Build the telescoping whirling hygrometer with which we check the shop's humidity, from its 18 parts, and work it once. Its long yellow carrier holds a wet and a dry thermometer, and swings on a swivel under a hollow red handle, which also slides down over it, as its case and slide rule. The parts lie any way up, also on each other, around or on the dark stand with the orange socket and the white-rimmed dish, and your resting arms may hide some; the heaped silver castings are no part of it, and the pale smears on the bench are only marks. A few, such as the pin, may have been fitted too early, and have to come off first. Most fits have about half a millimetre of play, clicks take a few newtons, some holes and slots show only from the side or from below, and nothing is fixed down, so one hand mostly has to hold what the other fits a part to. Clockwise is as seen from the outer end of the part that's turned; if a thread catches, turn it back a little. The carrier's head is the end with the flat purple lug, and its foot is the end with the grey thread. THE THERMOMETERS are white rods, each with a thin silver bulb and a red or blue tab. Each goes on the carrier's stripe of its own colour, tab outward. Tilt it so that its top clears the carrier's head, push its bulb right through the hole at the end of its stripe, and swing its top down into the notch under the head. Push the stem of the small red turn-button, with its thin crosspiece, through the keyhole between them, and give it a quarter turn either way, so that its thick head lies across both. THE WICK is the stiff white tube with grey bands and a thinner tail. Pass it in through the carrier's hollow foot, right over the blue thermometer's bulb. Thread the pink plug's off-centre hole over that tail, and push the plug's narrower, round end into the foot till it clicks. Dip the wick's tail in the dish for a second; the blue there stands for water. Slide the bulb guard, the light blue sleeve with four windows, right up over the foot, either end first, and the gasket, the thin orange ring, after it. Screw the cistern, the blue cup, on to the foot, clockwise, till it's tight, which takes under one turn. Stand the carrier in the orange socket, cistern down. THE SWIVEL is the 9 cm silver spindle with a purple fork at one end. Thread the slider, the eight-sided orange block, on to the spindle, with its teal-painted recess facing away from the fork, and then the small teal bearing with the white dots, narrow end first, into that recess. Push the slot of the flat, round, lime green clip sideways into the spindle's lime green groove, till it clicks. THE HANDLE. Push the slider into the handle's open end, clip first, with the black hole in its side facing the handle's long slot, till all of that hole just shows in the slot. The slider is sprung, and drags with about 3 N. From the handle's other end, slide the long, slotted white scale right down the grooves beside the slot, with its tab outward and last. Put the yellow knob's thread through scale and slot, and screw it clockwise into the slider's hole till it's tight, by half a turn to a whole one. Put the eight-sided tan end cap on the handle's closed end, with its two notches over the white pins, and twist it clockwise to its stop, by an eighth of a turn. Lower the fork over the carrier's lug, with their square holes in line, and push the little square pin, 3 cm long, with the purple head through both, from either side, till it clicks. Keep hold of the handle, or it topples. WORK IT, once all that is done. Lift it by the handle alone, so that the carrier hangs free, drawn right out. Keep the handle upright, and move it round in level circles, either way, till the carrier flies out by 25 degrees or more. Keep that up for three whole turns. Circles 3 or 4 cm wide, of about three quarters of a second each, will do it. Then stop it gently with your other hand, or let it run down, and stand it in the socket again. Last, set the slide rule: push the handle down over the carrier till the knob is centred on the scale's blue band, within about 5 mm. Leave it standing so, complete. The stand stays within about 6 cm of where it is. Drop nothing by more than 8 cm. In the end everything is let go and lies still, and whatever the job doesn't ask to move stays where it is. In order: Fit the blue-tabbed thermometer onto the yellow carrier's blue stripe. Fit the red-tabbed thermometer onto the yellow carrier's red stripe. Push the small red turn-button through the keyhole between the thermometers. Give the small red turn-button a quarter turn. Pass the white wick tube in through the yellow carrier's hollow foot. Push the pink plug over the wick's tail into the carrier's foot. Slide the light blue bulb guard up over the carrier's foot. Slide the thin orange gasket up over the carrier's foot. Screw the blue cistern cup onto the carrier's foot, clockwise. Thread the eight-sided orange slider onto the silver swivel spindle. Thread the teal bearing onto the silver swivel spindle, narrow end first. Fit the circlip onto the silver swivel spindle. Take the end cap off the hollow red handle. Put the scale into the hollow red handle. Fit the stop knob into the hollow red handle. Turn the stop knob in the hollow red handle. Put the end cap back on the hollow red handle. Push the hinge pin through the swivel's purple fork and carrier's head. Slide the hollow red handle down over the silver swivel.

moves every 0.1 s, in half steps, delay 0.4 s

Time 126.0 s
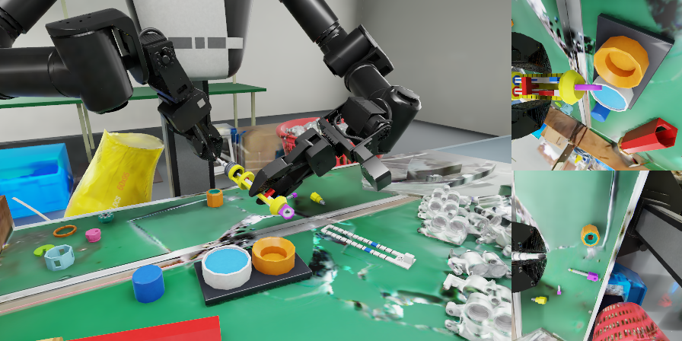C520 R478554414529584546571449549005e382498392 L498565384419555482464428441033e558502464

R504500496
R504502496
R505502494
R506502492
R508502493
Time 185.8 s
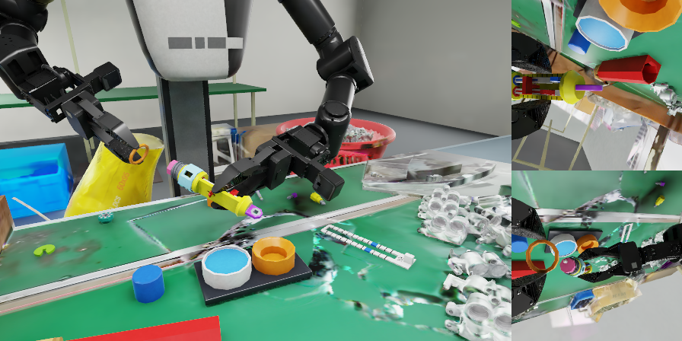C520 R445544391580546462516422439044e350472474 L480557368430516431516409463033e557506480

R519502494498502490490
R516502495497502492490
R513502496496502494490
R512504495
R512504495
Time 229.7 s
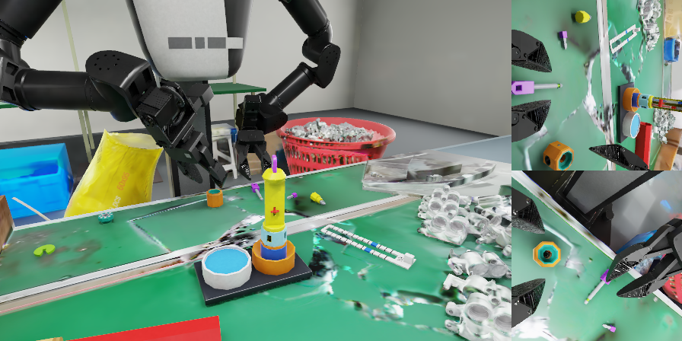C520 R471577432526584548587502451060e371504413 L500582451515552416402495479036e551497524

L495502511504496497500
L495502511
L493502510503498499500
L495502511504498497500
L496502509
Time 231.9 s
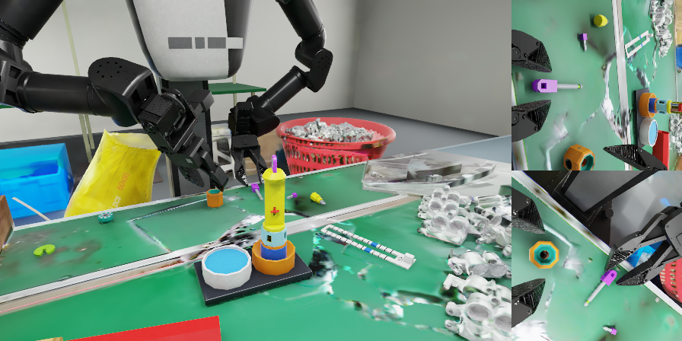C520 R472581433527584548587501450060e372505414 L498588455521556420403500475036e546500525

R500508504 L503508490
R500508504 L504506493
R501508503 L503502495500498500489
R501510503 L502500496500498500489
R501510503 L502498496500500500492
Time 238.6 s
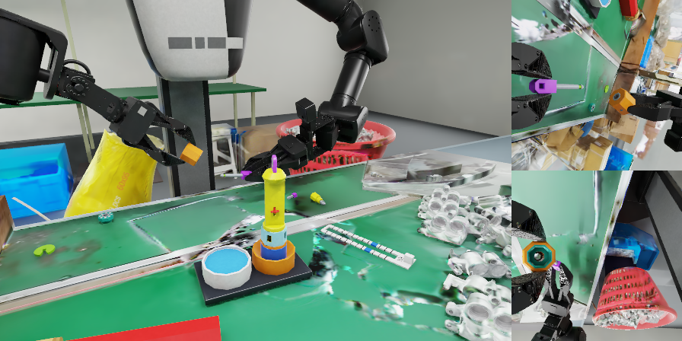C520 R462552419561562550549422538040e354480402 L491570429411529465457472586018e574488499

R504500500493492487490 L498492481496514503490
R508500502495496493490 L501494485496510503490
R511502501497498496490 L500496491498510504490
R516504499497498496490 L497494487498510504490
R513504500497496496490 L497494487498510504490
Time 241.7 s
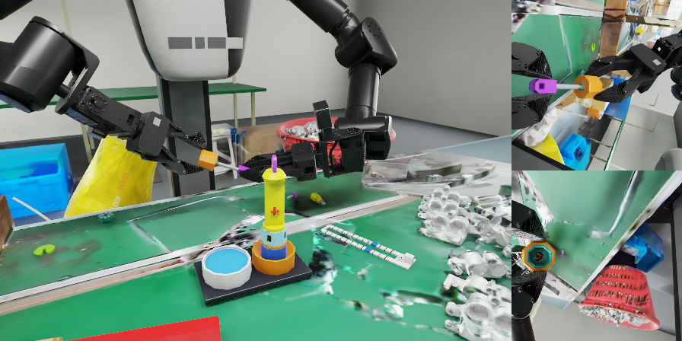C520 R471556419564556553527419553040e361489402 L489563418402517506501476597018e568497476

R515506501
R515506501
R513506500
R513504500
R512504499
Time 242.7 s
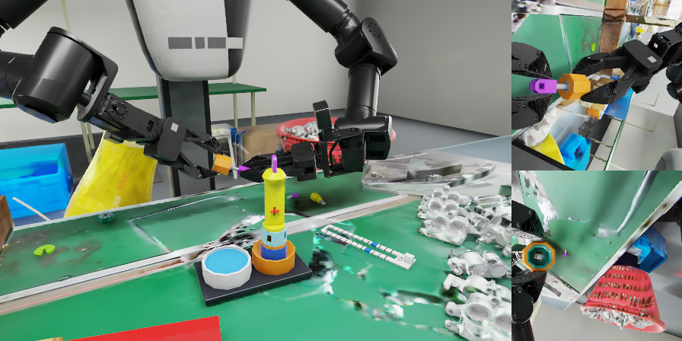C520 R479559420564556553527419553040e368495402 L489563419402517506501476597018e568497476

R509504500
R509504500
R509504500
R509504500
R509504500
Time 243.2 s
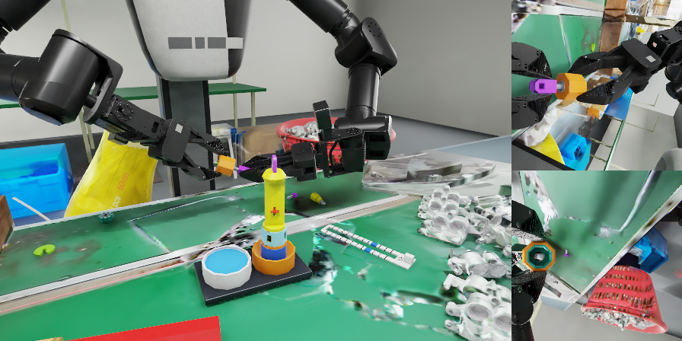C520 R481560420564556553527419553040e369496401 L489563419402517506501476597018e568497476

R509502500
R507502499
hold
hold
hold
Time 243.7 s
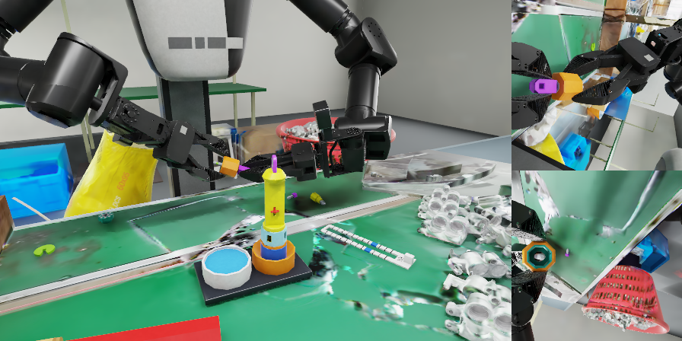C520 R483561420564556553527419553040e371498401 L489563419402517506501476597018e568497476

hold
R501500498500500500514
R501500498500500500510
R500500500500500500508
hold
hold
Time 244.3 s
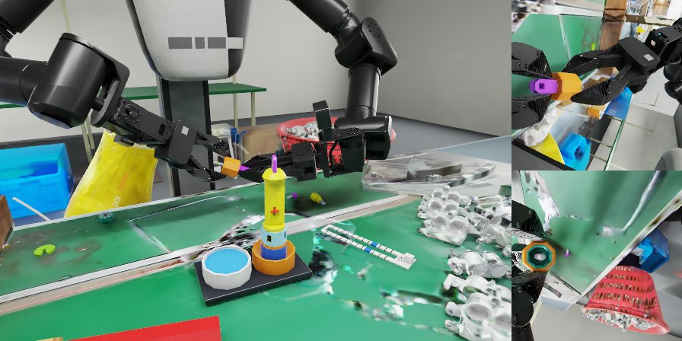C520 R483561420564556553527419553041e372498401 L489563419402517506501476597018e568497476

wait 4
R492494494
R484486487
R480484481500502500500
R479486480499504502500
R478486482
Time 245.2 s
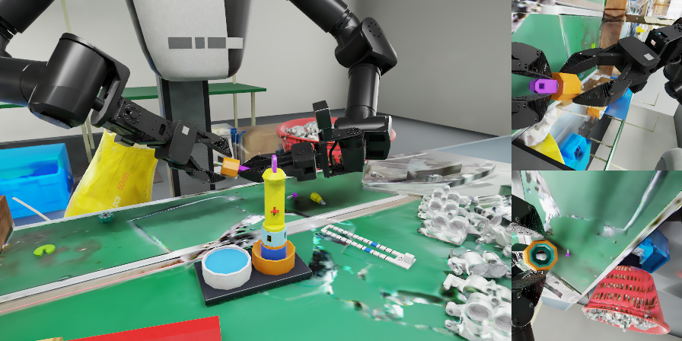C520 R483561420564556553527419553049e371497401 L489563419402517506501476597018e568497476

R480486481499504502500
R481488484499504502500
R477494484498508508500 L501500489494496499490
R474498485501514512500 L502500479487492498490
R473498487501516512500 L504502475486490497490
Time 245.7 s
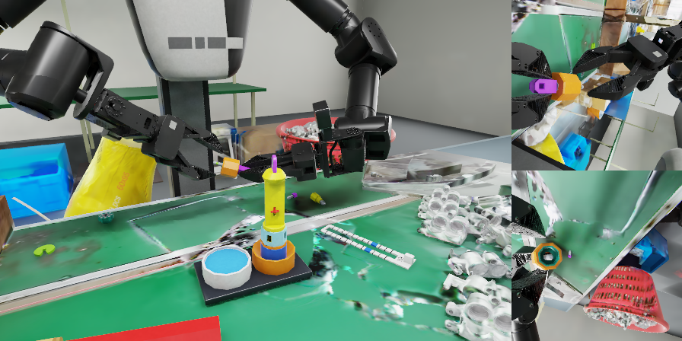C520 R477557416564557552529420552049e366493400 L489563419402517506501476597018e568497476

R472500488500514513500 L505504476487488498490
R472502488500514513500 L504502475487488498490
R472504488502516514500 L500500473486488497490
R471506490502516514500 L497498471483488498490
R475506492501512512500 L496496478487490500490
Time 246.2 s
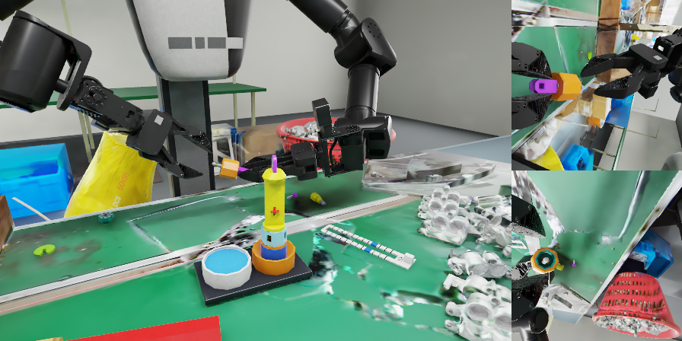C520 R471556413564563545542423548049e360488401 L489562414402518498495485599018e567497477

R477508493503510513500 L493496479489490499490
R478510491504510513500 L489494477488490501490
R478512491504512513500 L484490478487490503490
R475514492504512513500 L484494478488490501490
R481508497504508511500 L489494486491492500490
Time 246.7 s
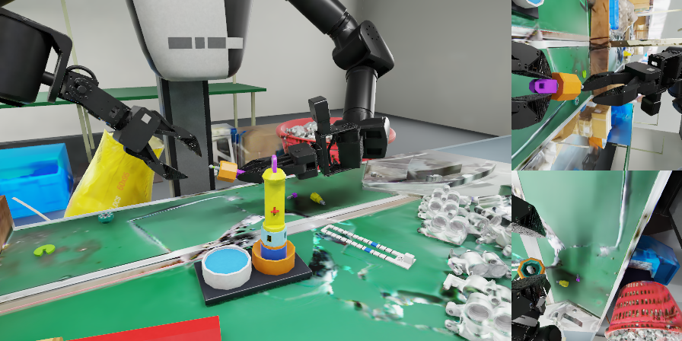C520 R465557410561570538557428541049e355482403 L488562407403518486485498599018e566498478

R482510495504506511500 L485492486492494503490
R479514496505508512500 L480492486490492502490
R477518493504510513500 L477492484490490502490
R476518495506510514500 L478490487490492502490
R480514495505506512500 L481492488493494501490
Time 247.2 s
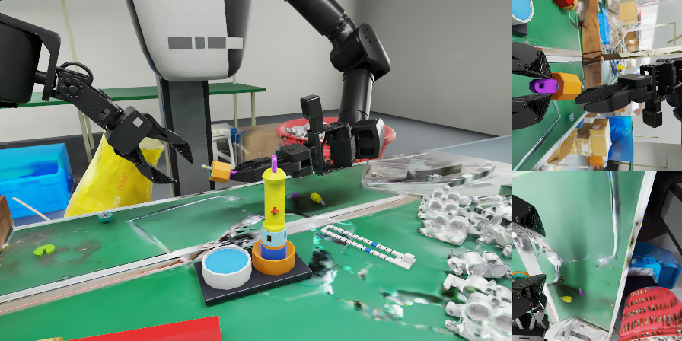C520 R460560409556575536567434533049e353480403 L485559403404515477478507597018e565500479

R480514495504506511500 L481492488495494502490
R479516494505508512500 L478494487492492503490
R475520496506508514500 L474492489492492503490
R473520495506508514500 L474494489492492503490
R480514495505508512500 L480494490495494502490
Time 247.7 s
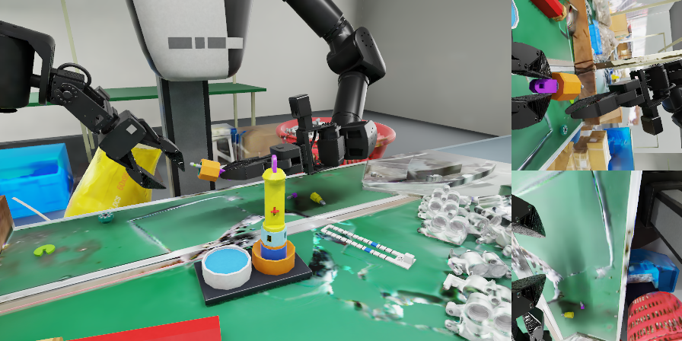C520 R455564407550579535576440525049e353479403 L479557399406512469471514595018e563502479

R479516496505508512500 L479496492495494502490
R477516497505508512500 L479498489494492499490
R474518498504508513500 L473496491495492502490
R474518498506510514500 L473494491495492502490
R478514500505508512500 L477496493495494502490
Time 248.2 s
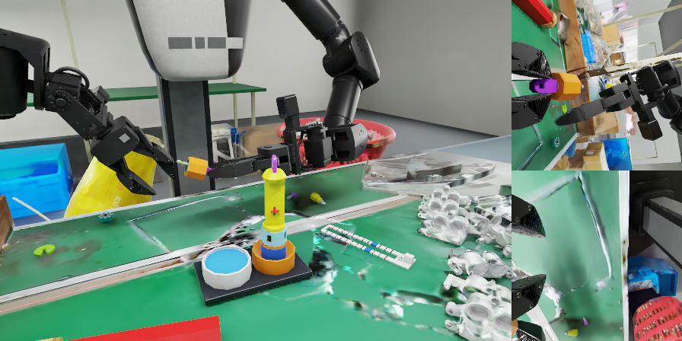C520 R450567407544582537583448517049e352479403 L474556397407508463465519592018e560504480

R476514499505508512500 L477496493495494502490
R472514502505508512500 L477498493494492499490
R470516501504510513500 L475500496496492500490
R470516501504510513500 L473498495495492502490
R475514505505508512500 L474498494496492500490
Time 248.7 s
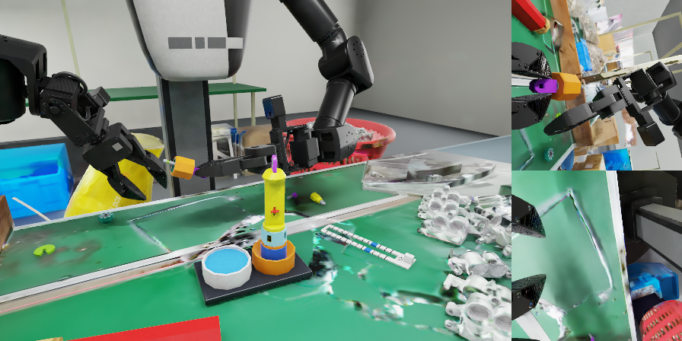C520 R443571406537585538590457508049e352478404 L467554394410504457459524588018e557506480

R473514504505510512500 L487500495
R471512503505510512500
R469512504505510512500
R471512503504510511500
R470512505504510511500
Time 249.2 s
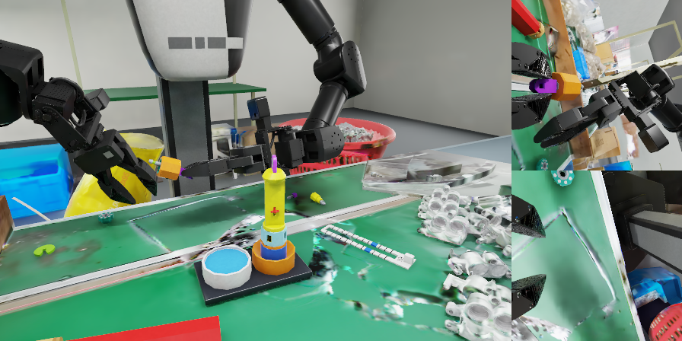C520 R437575407531587538594467498049e350476404 L461554393413502451453527584018e554508481

R472508506504510511500
R470508507504512511500
R471506508504512511500
R471506508504512511500
R472506506504510511500
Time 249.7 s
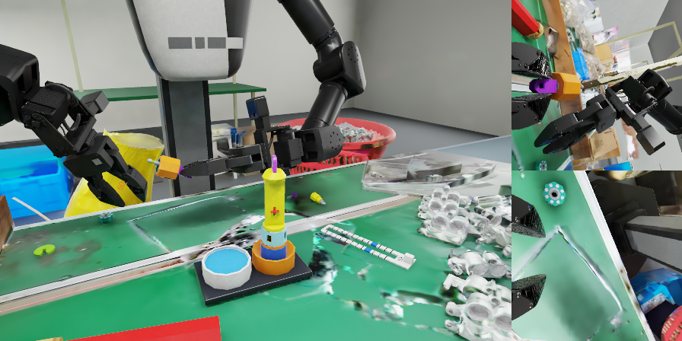C520 R430578408526588539597477488049e348473405 L461554393413502451453527584018e554508481

R473506504504510509500
R473504504503512508500
R473504504503512508500
R476502508503510508500
R480502504501508507500
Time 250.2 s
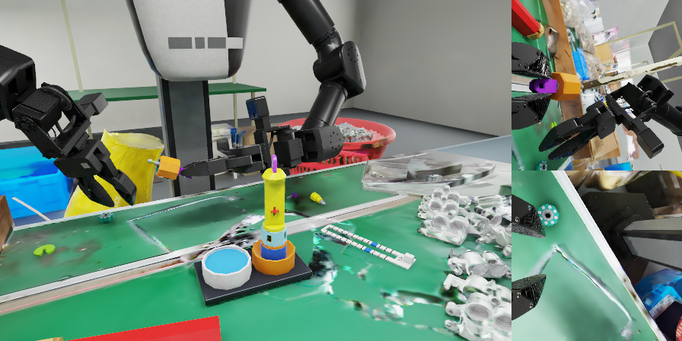C520 R423579409522589539596486478049e346469405 L461554393413502451453527584018e554508481

R481502506502506505500
R487502504503506504500
R487502504503506504500
R486502502500506504500
R486502502500506504500
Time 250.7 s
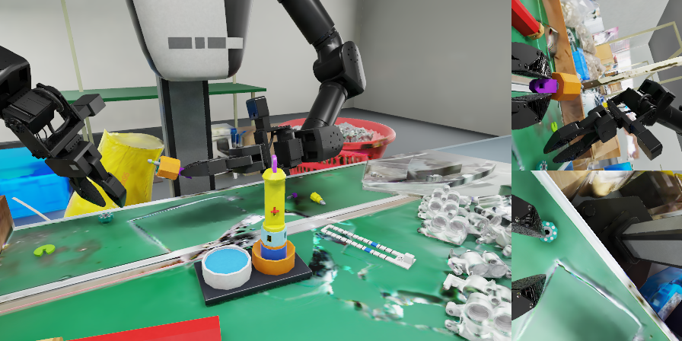C520 R417580410520590539595492469049e345464405 L461554393413502451453527584018e554508481

R488500505501506503500
R489502504501504503500
R489502504503504504500
R490500502
R488502501500504504500
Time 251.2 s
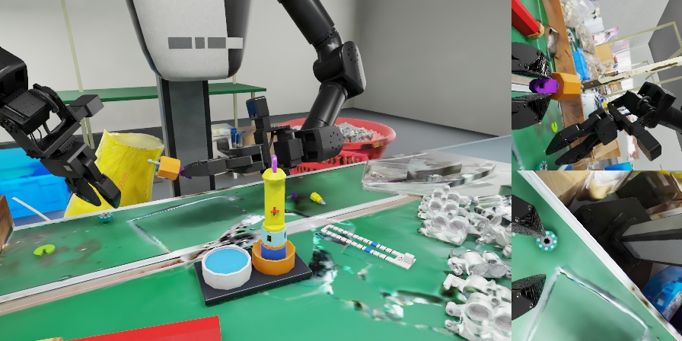C520 R414581411519590538593496464049e344462405 L461554393413502451453527584018e554508481

R488502501500506504500
R491500504
R490502502501504503500
R492502503
R492500503501504503500
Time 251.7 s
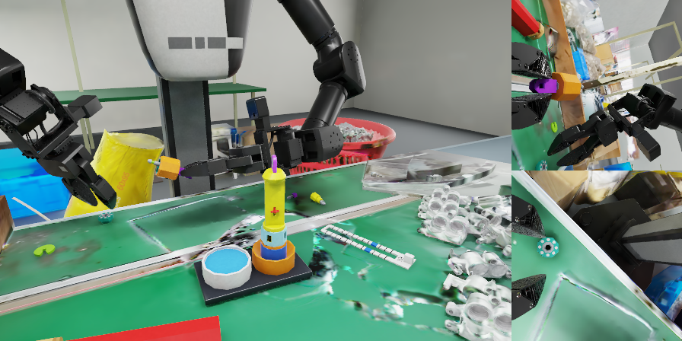C520 R412581411518590539592499460049e344460404 L461554393413502451453527584018e554508481

R490500502
R490500502501504503500
R495500502
hold
hold
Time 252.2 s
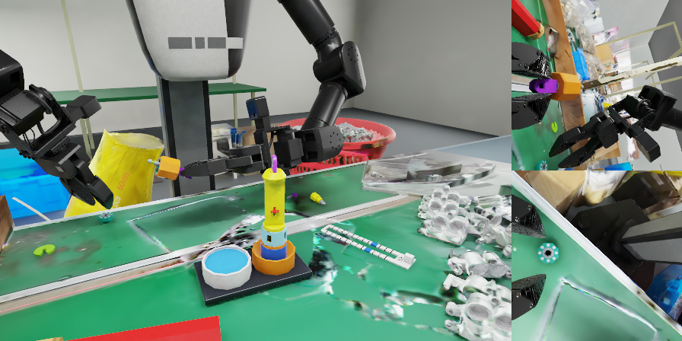C520 R410581412518591539591501458049e344458404 L461554393413502451453527584018e554508481

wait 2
R501508503
R501514503
R503516504
R503514504
R503512504
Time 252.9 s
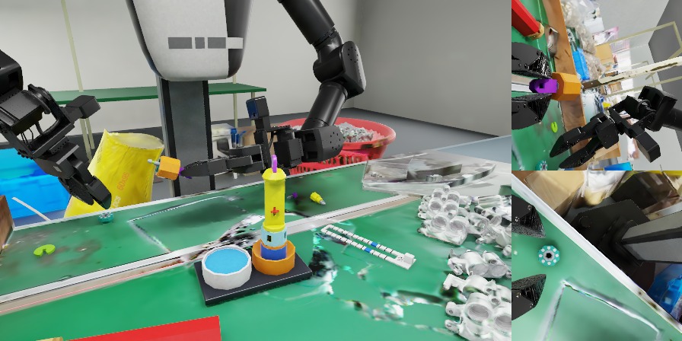C520 R409582412517591539590502457049e344458404 L461554393413502451453527584018e554508481

R501512503
R501510503
R501508503
R502508501
R502510501
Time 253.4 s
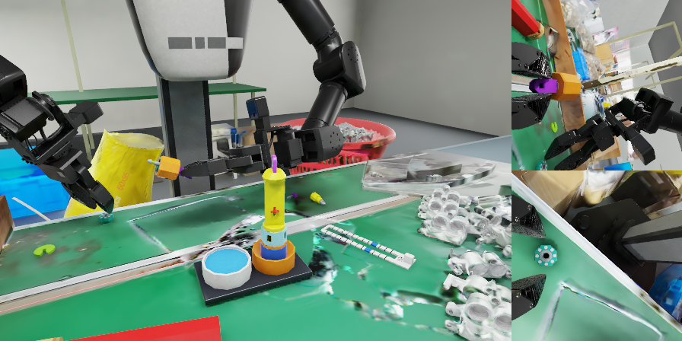C520 R410585413517591539590502456049e344461405 L461554393413502451453527584018e554508481

R502510501
R502510501
R502510501
R502508501
R502508501
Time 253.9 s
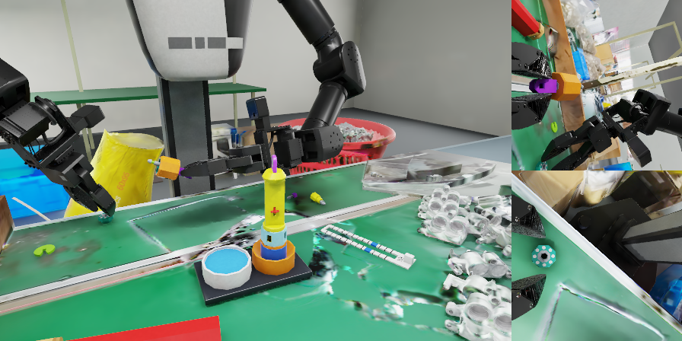C520 R410587414517590539590502456049e344464406 L461554393413502451453527584018e554508481

R502510501
R502510501
R503506499500500500491
R501502498500498500491
R501500498500498500492
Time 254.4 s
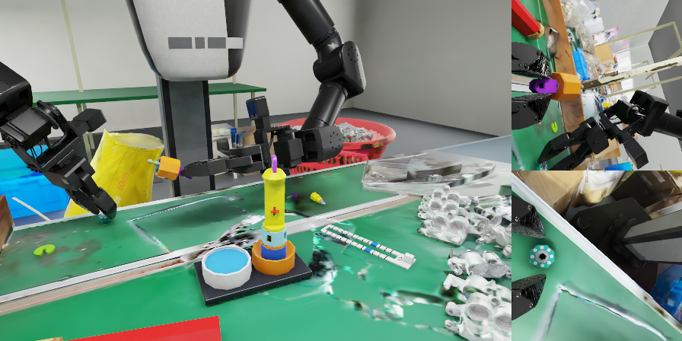C520 R410589414517591539590502456049e344466407 L461554393413502451453527584018e554508481

hold
hold
hold
hold
hold
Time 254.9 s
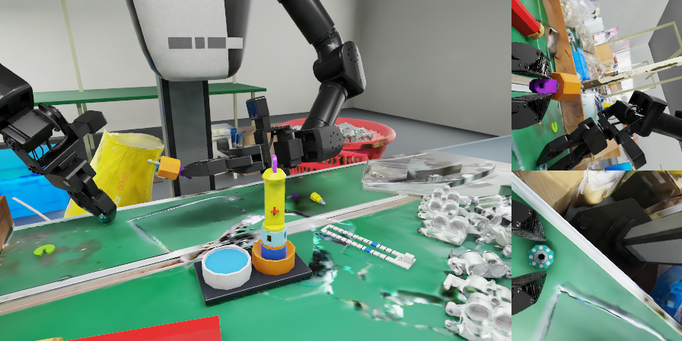C520 R410590414517590539590502457040e345467407 L461554393413502451453527584018e554508481

R500500500500500500477
R500500500500500500477
R500500500500500500483
R500500500500500500486
R500500500500500500486
R500500500500500500486
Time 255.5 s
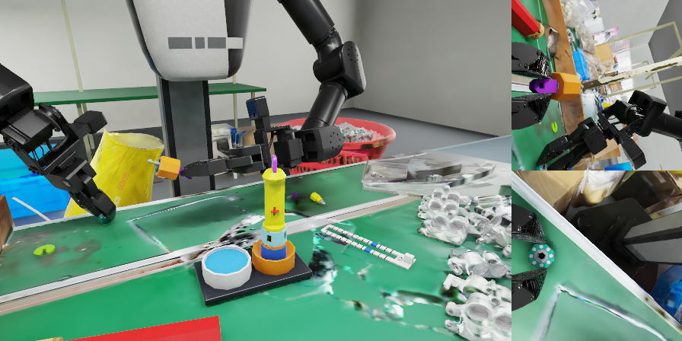C520 R410590414517590539590502457031e344466407 L461554393413502451453527584018e554508481

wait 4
R510476498501506503490
R522450496501512507490
R530458495499512506490
R530480499499510506490
R527490500503512508490
R535488497502512505490
R530490493500512504490
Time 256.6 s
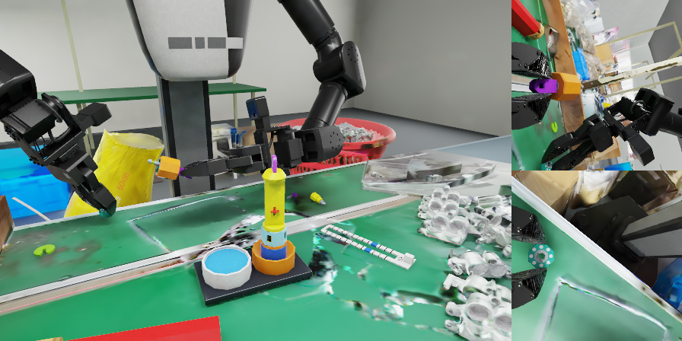C520 R414584413516591538587505451031e344465406 L461554393413502451453527584018e554508481

R530490497502512505490
R530490495502514505490
R535488493500514504490
R532490494500514504490
R529490497501512503490
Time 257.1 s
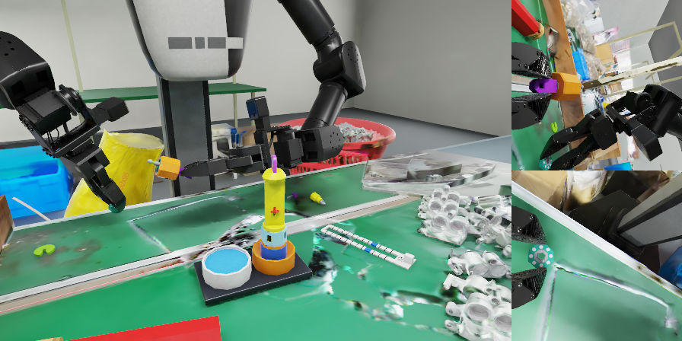C520 R419582412513592537580513442031e345468407 L461554393413502451453527584018e554508481

R525490495503514504490
R529486492503516504490
R531484491502518501490
R530484493502518501490
R533478488504524500490
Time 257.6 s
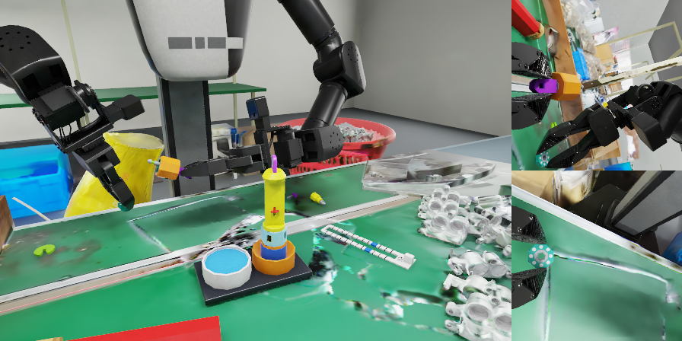C520 R426580411513592537571517432031e347474409 L461554393413503451453527584018e554508481

R539470484505532498490
R531466478505536494490
R526462484508534488490
R511464479511532488490
R505464478510532485490
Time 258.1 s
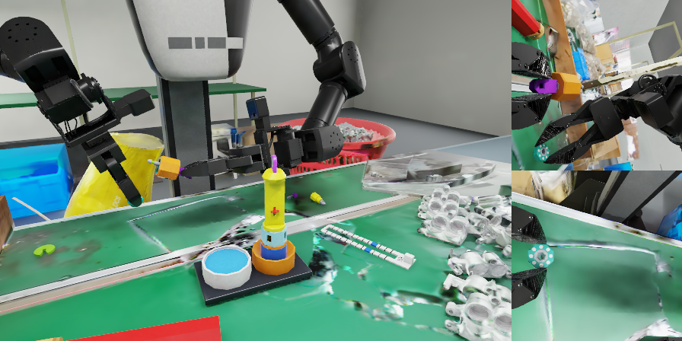C520 R433575407519591536554521419031e348477411 L461554393413503451453527584018e554508481

R496466476510532485490
R492466480513530484490e474472543
R488468479513528484490e478488561
R489468481513530482490
R488466480513528478490
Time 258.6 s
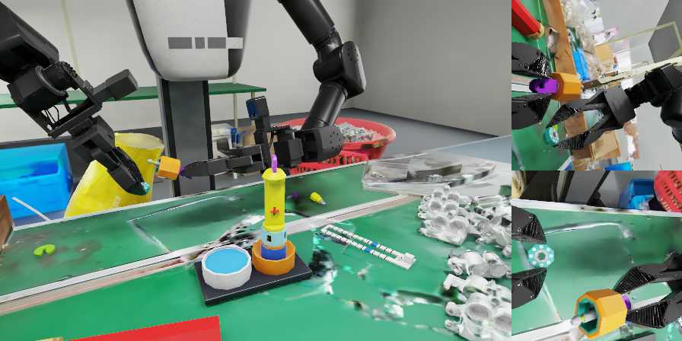C520 R439565403543583536531524408031e344473416 L461554393413503451453527584018e554508481

R485468481514526476490
R484472478515526479490
R487470478516526477490
R490470479514524476490
R490474479514524476490
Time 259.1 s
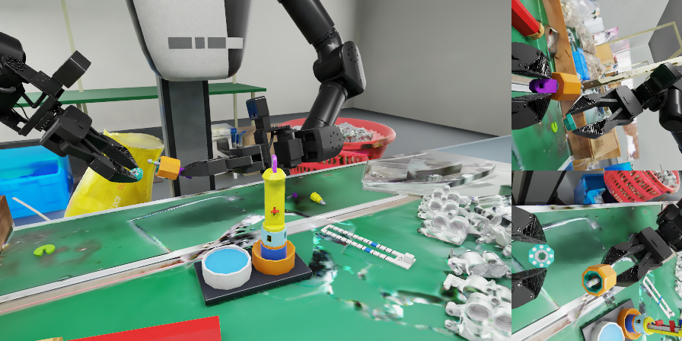C520 R437557399564570533515530406031e340471429 L461554393413503451453527584018e554508481

R495472479517522475490
R496474478517522475490
R503474472515522474490e521536529
R508478475516522472490e524540528
R515484479513516479490
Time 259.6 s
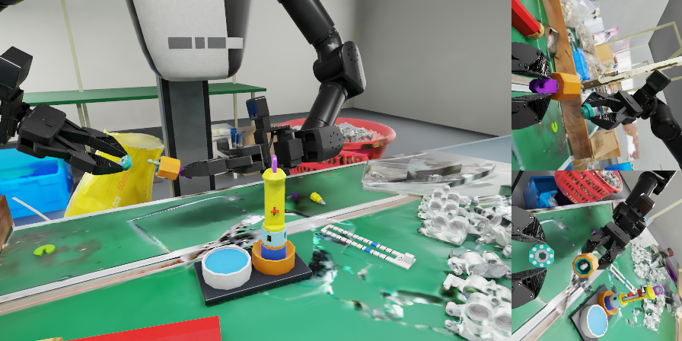C520 R435548394585546525503544410031e342476443 L461554393413503451453527584018e554508481

R516492486509512487490
R517492488506510487490
R513494491505508489490
R513494491504506491490
R510494494504504493490
